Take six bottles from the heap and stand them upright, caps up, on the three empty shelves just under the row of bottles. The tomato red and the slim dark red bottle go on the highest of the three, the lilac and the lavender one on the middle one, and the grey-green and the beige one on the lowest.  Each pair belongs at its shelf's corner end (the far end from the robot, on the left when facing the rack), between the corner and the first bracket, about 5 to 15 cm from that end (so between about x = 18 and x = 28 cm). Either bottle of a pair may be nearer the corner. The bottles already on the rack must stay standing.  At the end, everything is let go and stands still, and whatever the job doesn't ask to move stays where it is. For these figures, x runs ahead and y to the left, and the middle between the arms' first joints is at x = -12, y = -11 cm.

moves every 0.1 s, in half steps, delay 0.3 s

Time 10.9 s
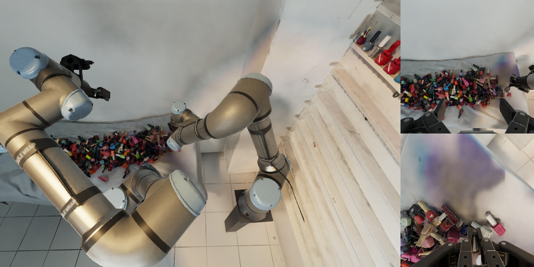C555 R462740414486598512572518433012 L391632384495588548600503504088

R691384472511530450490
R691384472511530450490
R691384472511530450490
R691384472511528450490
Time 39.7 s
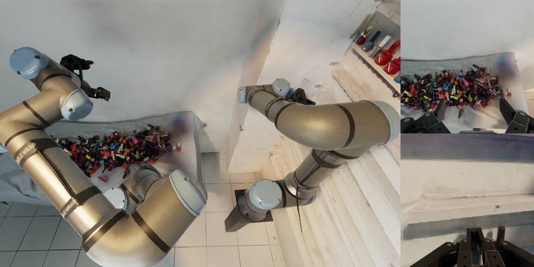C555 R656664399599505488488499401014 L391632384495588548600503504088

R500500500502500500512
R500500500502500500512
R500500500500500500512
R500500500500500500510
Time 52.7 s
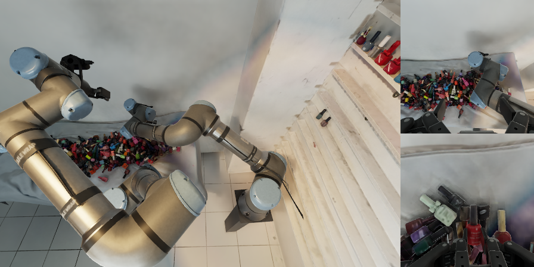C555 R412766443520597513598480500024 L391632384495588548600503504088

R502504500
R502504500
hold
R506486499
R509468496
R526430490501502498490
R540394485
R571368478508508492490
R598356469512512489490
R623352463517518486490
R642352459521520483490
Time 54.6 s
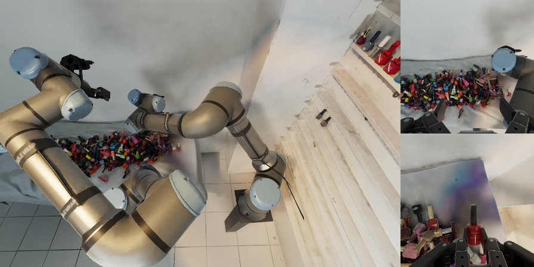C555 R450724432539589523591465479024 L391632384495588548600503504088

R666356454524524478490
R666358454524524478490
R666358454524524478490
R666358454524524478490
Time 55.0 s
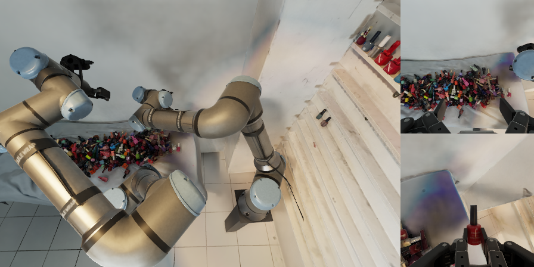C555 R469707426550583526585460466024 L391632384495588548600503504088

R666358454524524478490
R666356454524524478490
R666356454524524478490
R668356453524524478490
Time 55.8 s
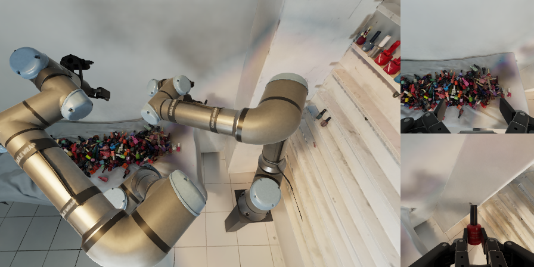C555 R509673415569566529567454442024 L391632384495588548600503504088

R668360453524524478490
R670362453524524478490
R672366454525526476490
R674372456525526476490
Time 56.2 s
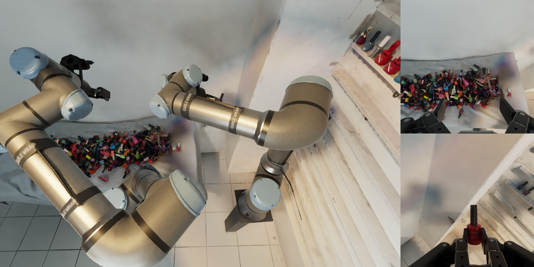C555 R529657409578557527557455431024 L391632384495588548600503504088

R679378459527528475490
R682384460529528475490
R686392461529530473490
R688398463531532472490
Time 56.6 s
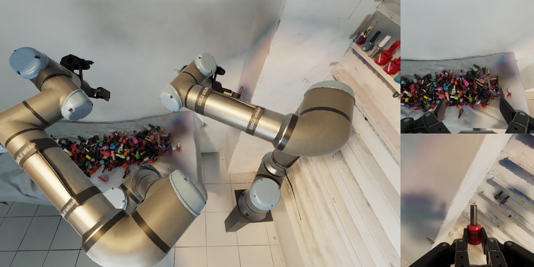C555 R549641404586546523544457421024 L391632384495588548600503504088

R693408466532532470490
R698416467532534470490
R702426470534536468490
R705432473536536467490
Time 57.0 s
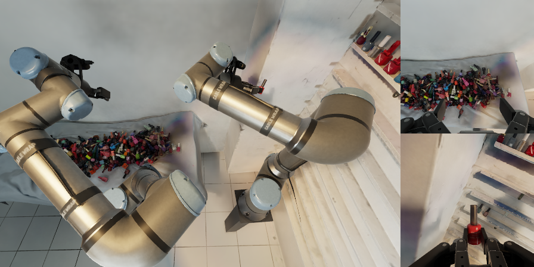C555 R571629399593533517529463412024 L391632384495588548600503504088

R710440474535538465490
R712444476537538465490
R712448476537538465490
R712450476537538463490
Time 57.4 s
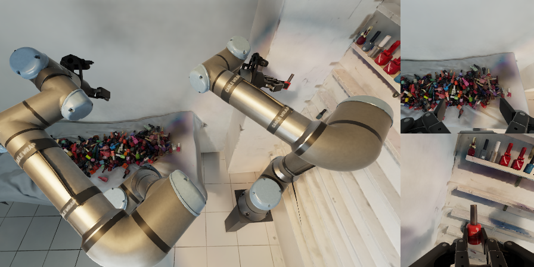C555 R596620396598519506511474404024 L391632384495588548600503504088

R702456476532534468490
R692462476528530471490
R675474476520522479490
R662482475515516486490
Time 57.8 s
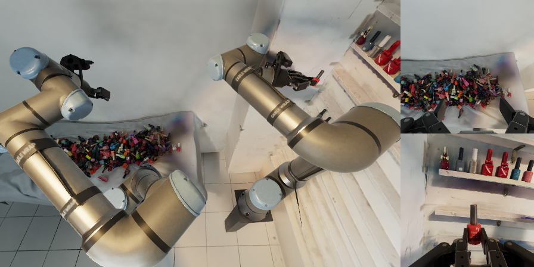C555 R621614393600504491492489401024 L391632384495588548600503504088

R644492475510510491490
R630498474505506497490
R604506478
R580512484
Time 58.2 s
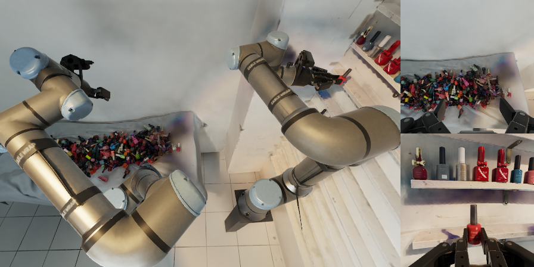C555 R641611391598496482482498402024 L391632384495588548600503504088

R553512488
R531510493
R516506496
R508502498
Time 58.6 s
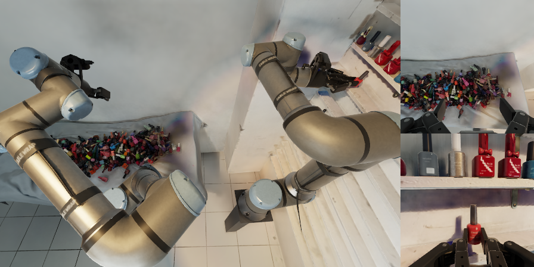C555 R653612388598496481481499402024 L391632384495588548600503504088

R504500499
hold
hold
hold
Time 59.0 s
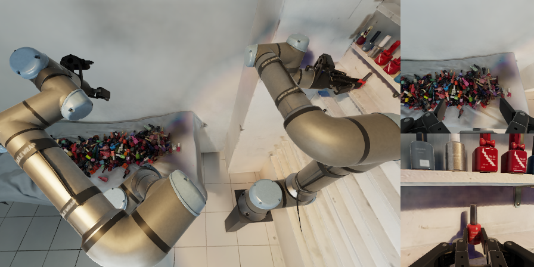C555 R655613388598496481481499402024 L391632384495588548600503504088

hold
R500500500
R500502500
R500504500
R500506500
R500508500
R500508500
R500508500
R500506500
R500506500
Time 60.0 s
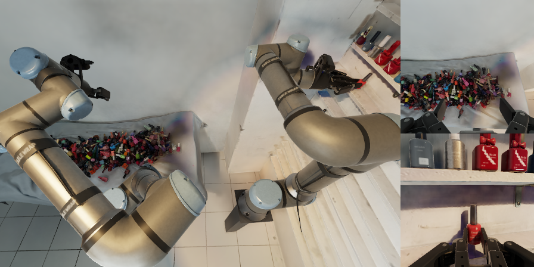C555 R656613388598496481481499402024 L391632384495588548600503504088

R500506500
R500508500
R500508500
R500506500
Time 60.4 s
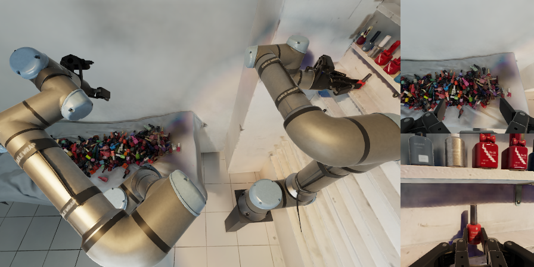C555 R656614388598496481481499402024 L391632384495588548600503504088

R500506500
R500506500
R500506502
R500506502
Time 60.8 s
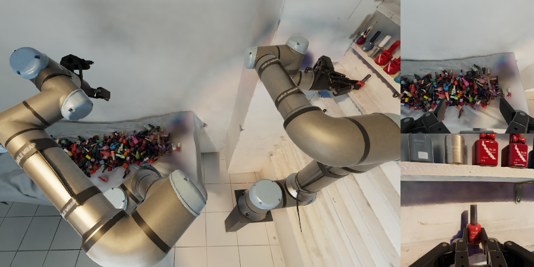C555 R656615388598496481481499402024 L391632384495588548600503504088

R500506502
R500500500
hold
R500498500
R500496500
R498494500
R498492500
R498492500
R498492500
R498494500
R500496500
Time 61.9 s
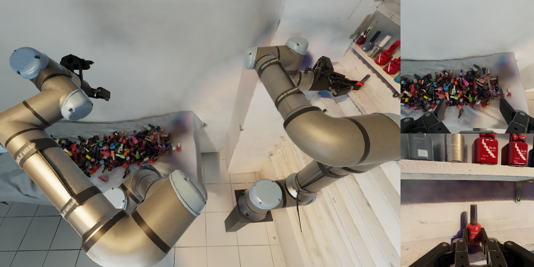C555 R656615388598496481481499402024 L391632384495588548600503504088

hold
hold
R500498500500500500514
R500498500500500500512
R500498500500500500512
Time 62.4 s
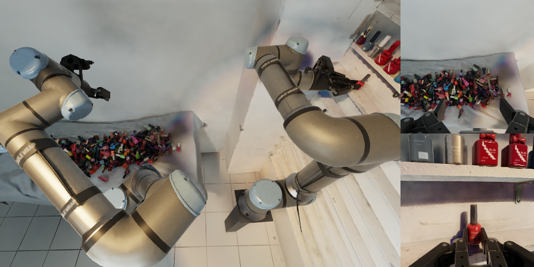C555 R655614388598496481481499402024 L391632384495588548600503504088

R500498500500500500512
R500500500500500500510
hold
hold
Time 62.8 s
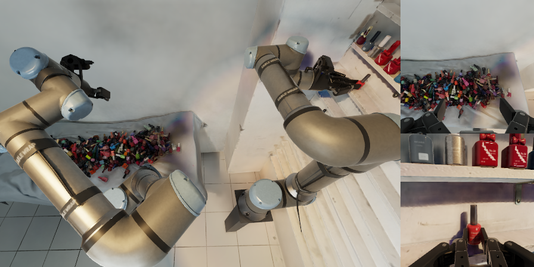C555 R655614388598496481481499402037 L391632384495588548600503504088

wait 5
R482500502
R464498506
R423500514498498500500
R390504519495496503500
R357526523483486508500
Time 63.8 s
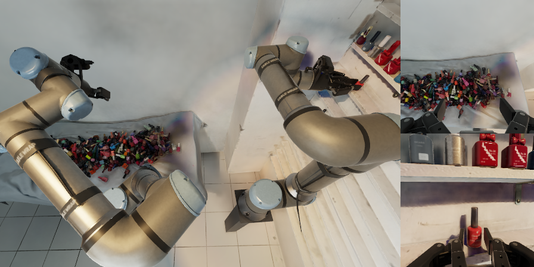C555 R655614388598496481481499402036 L391632384495588548600503504088

R335550524473478515500
R323574522459468520500
R316592522450460524500
R314604520445456527500
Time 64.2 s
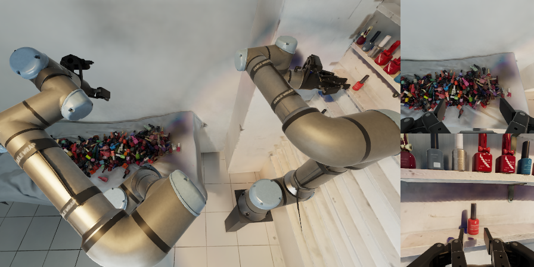C555 R641616391599497484484495401036 L391632384495588548600503504088

R311610519443452528500
R311612519441452528500
R311614519441450528500
R311614517441450528500
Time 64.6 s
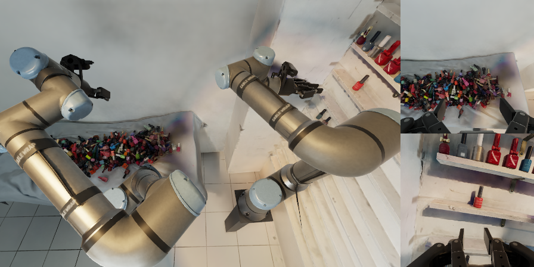C555 R619627393600505500501474403036 L391632384495588548600503504088

R311616517441450528500
R311616515441452528500
R311618515441452528500
R311618515441452528491
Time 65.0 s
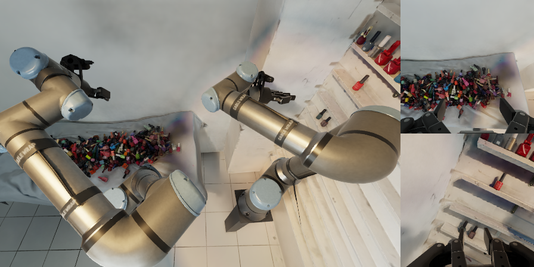C555 R596640396597519517524453415036 L391632384495588548600503504088

R310620513441452528491
R310620513441452528491
R310622513441452528490
R312622511441452528500
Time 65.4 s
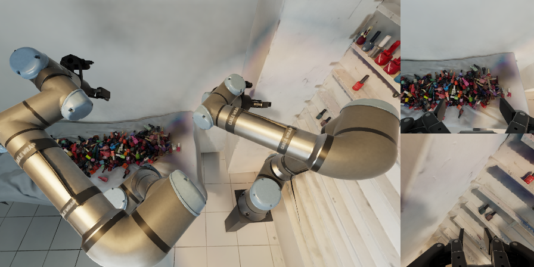C555 R574654398589536529546439435036 L391632384495588548600503504088

R312624511443452528500
R311624509443452528500
R313626508443452528500
R313626506443452528500
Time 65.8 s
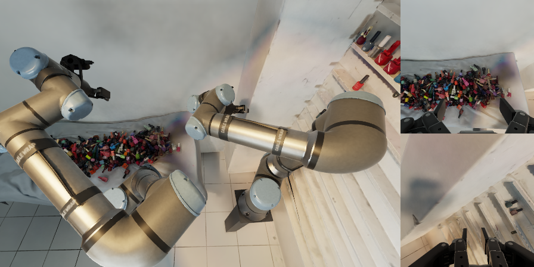C555 R552669400577554534564433462026 L391632384495588548600503504088

R313626506443452528500
R313626506445452527500
R313626506445454527500
R313626506445454527500
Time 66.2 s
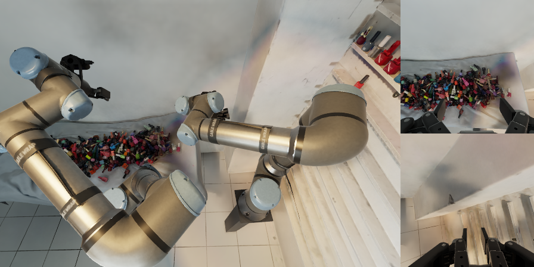C555 R530684401564570532576435492026 L391632384495588548600503504088

R313626506445454527500
R313626506443454528500
R315624506443454528500
R315624506443454528500
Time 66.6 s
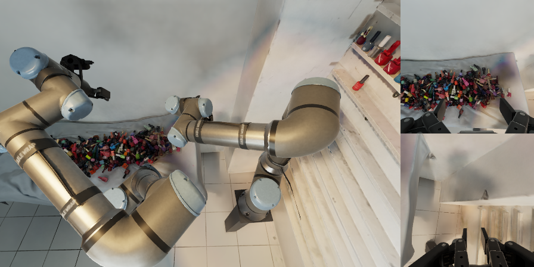C555 R507700401549583525581446521026 L391632384495588548600503504088

R315624508445454529500
R315626508445454529500
R315626508445454529500
R317628507445454527500
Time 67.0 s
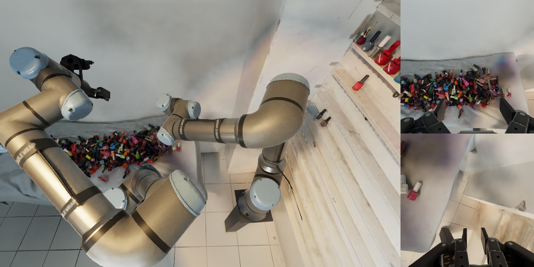C555 R485715402536593512580463548026 L391632384495588548600503504088

R317628507445454527500
R325632507449458526500
R333638508451460526500
R354634509458466522500
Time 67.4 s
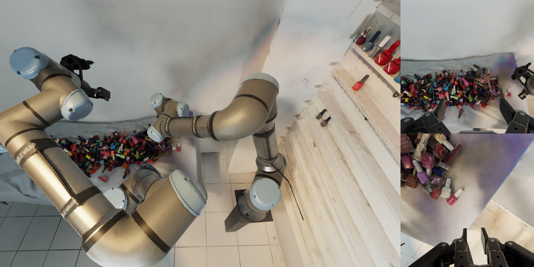C555 R463730403524597496571485569026 L391632384495588548600503504088

R373628509463470519500
R401606508473478515500
R426586507478484509500
R452558505487490505500
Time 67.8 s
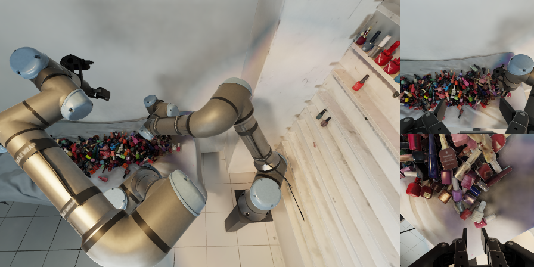C555 R444746404516596480560507580026 L391632384495588548600503504088

R472536502491494504500
R484520502
R492510502
R496506501
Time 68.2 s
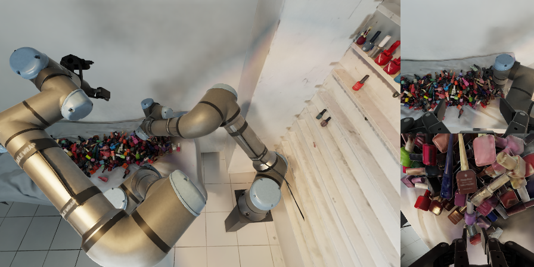C555 R435755404514595473554516583026 L391632384495588548600503504088

R498504500
hold
hold
hold
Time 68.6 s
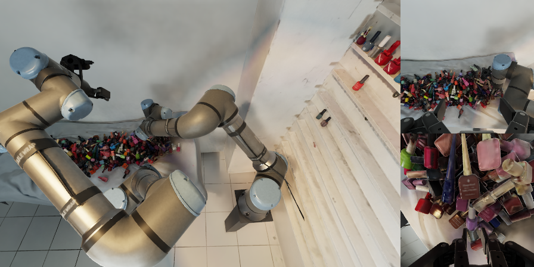C555 R434757404514595471553517583026 L391632384495588548600503504088

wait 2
R500506498
R501514496
R503522493502502500500
R504528489
R504528489
R504528489
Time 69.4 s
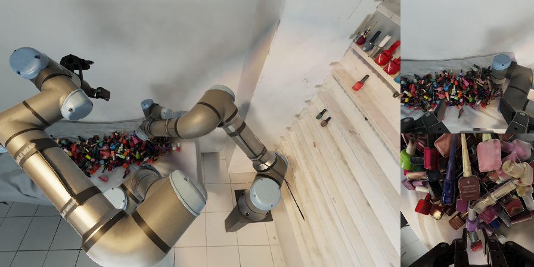C555 R434758404513595471553518583026 L391632384495588548600503504088

R504526489500502498500
R504526489
R504524489
R504524491
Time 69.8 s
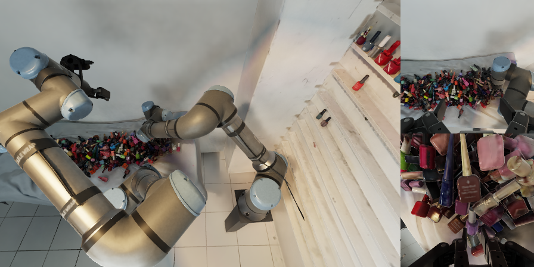C555 R435761403513595472554517582026 L391632384495588548600503504088

R504518491
R503514493
R503508495
R501504496
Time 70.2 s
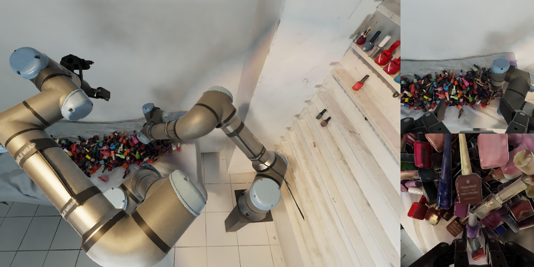C555 R435763402513595472555517582026 L391632384495588548600503504088

R501502496
hold
hold
hold
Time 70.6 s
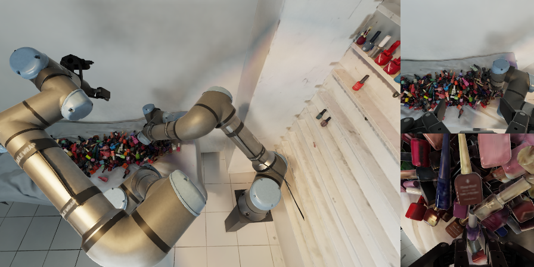C555 R435764402514595471555517582026 L391632384495588548600503504088

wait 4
R500502502
R500504500
R500506500
R500506500
R501508498
R501508498
R501510498
